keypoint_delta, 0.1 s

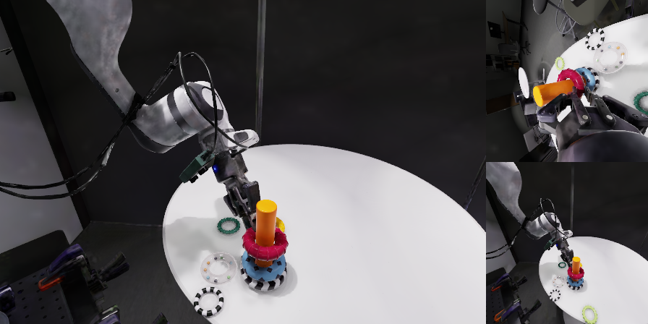R 21 395 432, 38 73 -57, -44 68 58, 27. Camera 503, 0 48 88, 100 0 0

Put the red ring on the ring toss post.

R501517501489522518513484488
